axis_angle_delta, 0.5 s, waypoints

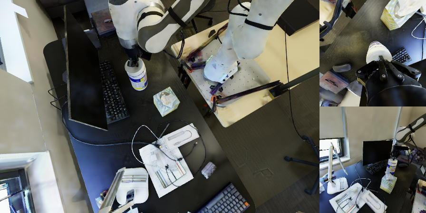R 454 -186 237, 0 0 -100, 70 72 0, 1. Camera 562 235 873, -16 -24 -96, -87 49 2

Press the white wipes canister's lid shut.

position: -1.1 0.5 -1.6; rotation: -0.25 -0.14 -0.96 0.3; gripper: 0.0
